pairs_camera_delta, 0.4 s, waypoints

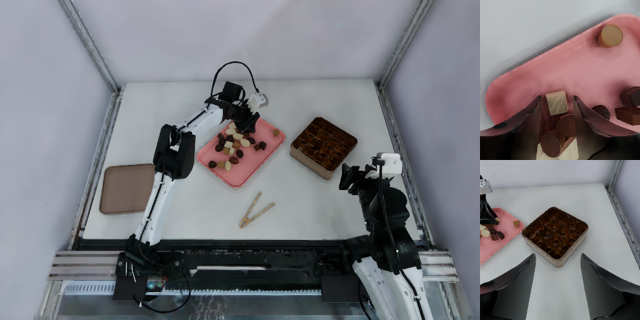R 320 17 792, 4 -81 58, 100 4 -1, 54. L 47 -136 1151, 70 11 71, 38 79 -49, 39. Camera 957, -3 -50 -87

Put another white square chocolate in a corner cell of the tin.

R: position x=+0 y=+0 z=+0 grip=-1 | L: position x=+3 y=-5 z=+1 rotation rx=+0.7 ry=+0.0 rz=-1.1 grip=+1
